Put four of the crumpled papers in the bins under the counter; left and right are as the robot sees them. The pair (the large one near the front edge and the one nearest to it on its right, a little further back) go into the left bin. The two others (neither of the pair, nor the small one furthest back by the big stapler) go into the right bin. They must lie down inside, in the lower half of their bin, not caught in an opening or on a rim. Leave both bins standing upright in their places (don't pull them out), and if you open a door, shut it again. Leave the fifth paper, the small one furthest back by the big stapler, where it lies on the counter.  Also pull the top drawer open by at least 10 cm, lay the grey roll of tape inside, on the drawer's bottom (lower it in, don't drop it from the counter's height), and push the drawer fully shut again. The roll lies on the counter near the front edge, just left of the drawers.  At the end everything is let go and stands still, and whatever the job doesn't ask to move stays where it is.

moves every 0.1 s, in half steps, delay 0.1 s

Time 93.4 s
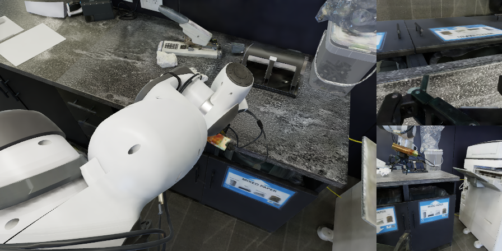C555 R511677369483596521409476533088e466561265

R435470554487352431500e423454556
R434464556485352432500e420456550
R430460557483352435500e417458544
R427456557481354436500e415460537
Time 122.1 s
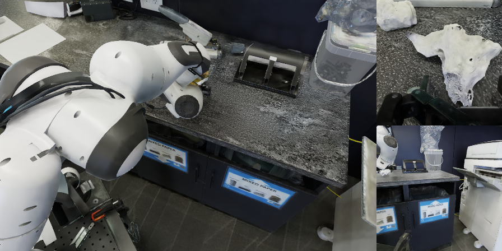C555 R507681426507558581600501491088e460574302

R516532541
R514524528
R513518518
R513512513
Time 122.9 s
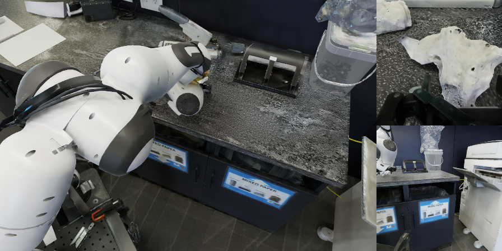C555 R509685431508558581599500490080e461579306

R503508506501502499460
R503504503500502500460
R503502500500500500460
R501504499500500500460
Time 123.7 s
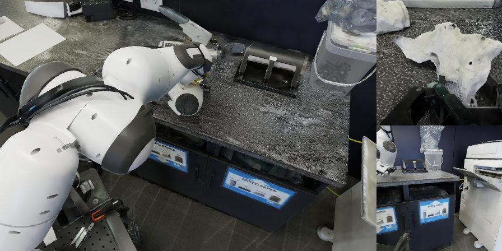C555 R509685432509557582599500489051e461580307

R501502496
R501502496
R501502496
R500484494
R499464490
R497438486
R494414483
R486406483
R474408483
R470432485
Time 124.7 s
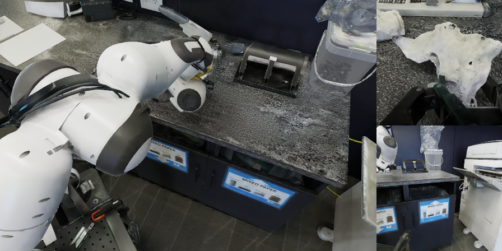C555 R512678431511557582599498488051e460577305

R469454486499498504490
R470472487497496506490
R473480490497496506490
R474480492500498506490
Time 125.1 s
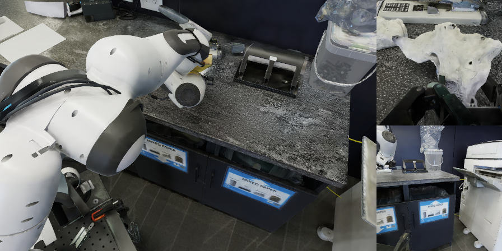C555 R511673430511557581599498488050e459573303

R476478493
R480478494
R486482494
R493490496
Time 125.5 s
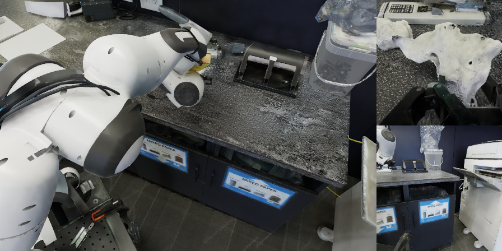C555 R509671430509557582599500489050e458572302

hold
hold
R503504503
R503504503
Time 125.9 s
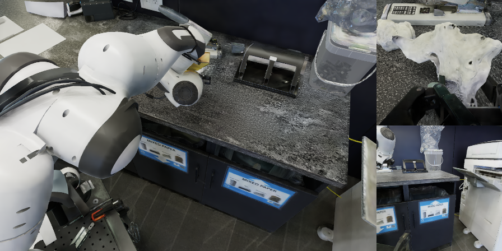C555 R508670429509557581599500489050e458570301

R503502506
R503502506
R503502506
R503502506
R503502506
R503502506
R500504489504494501490
R497504475507490501490
R491506446513482504490
R485508418518476504490
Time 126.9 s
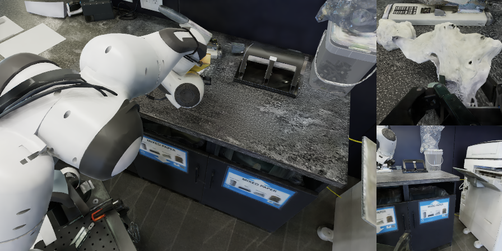C555 R508671428507556583600501491050e458570300

R484500422514480503490
R478494411514480500490
R467490408513480499490
R457490401514478497490
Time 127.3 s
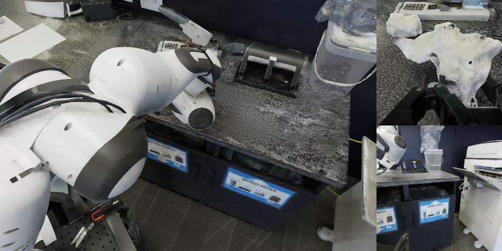C555 R509674418498549587600505500050e461568293

R455492394513480496490
R455492389511482494490
R457494387510484493490
R464490414507490493490
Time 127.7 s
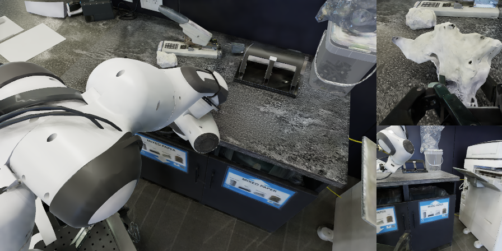C555 R505675405490544589599505509050e461564286

R464490414507492490490
R463490413507494490490
R461492403508494489490
R473490420507498490490
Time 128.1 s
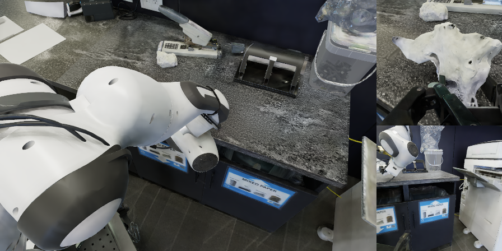C555 R500677394486542590599503514050e459560280

R475492417510498490490
R474494415510498490490
R470496405513498490490
R478494425510500490490
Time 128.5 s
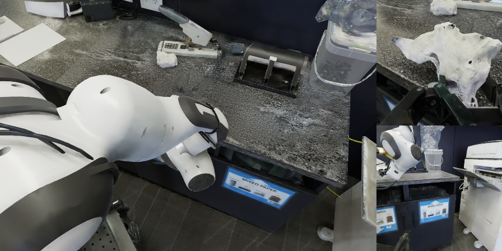C555 R495679383485539591599500517050e457557277

R478500422511500491490
R477504421511498491490
R471512413513496493490
R480506429510498493490
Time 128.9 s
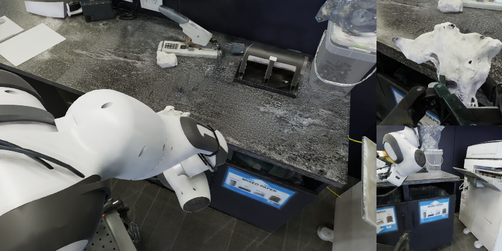C555 R492682372484536592598498518050e457556273

R481520434508500491490
R481534439508500489490
R478544442508500489490
R484562453507502490490
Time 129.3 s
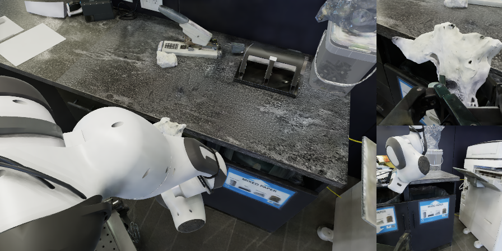C555 R488687362484534593598495519049e459558271

R493578465507504490490
R500584475504506490490
R508590491504510490490
R520594508504514490490
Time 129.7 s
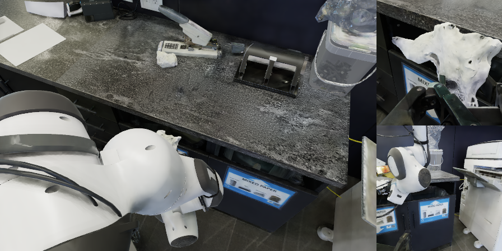C555 R484697357484534593598493519049e466563270

R527600518501514490490
R527580518500512492490
R530580530497514492490
R533580544494518489490
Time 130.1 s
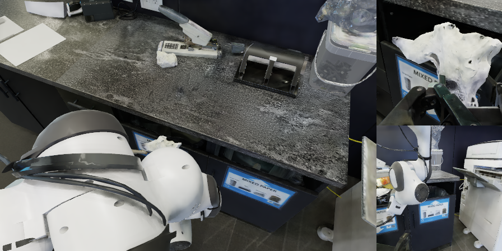C555 R485708359489532594599491514049e475572271

R531574545493518490490
R530564563494520492490
R532554576496524493490
R534544576499524493490
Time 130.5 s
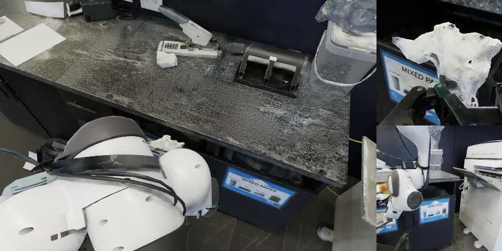C555 R487716366498532595599490505049e480580275

R534534585500526494490
R539528586504528496490
R542522589506528497490
R543518593508528497490
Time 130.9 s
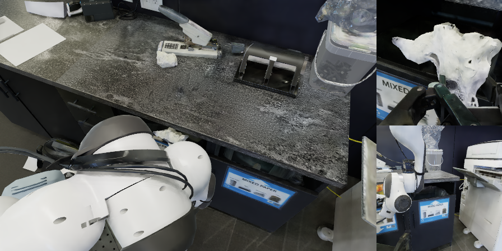C555 R491719378509530595599490493049e482587281

R544516594511530497490
R543514587511528497490
R540516576511526497490
R536516563510522496490
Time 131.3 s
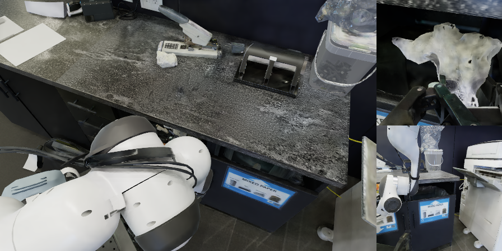C555 R495719392520524595598493481049e484594285

R534516551508520494490
R531516542507518496490
R526514531504516496490
R524512527501514496490
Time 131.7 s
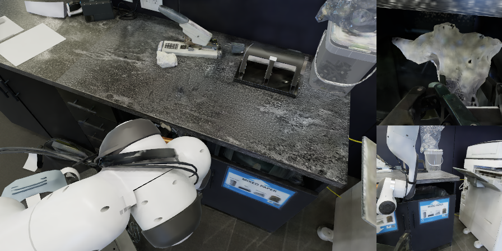C555 R498720399527518595596495473049e485600288

R520510522500512494490
R520508522500512494490e504526504
R519508521500510494490e506528503
R520510520500512494490
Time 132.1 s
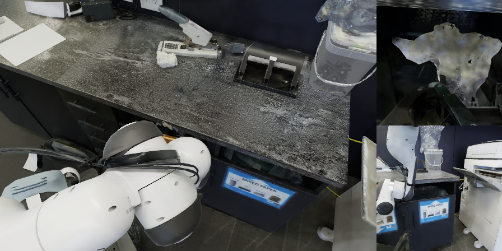C555 R499720403530516594595496470049e486603289

R520510514500512494490
R518512507499510496539
R517510503499510496539
R516508498497508494540
